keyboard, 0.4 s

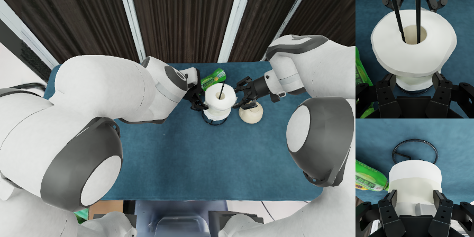R 230 720 415, -70 72 -2, 2 0 -100, 58. L 107 723 412, 69 73 2, 4 -1 -100, 58. Camera 861, -1 91 41, 100 2 0

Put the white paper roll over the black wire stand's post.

R> f49 L> f50
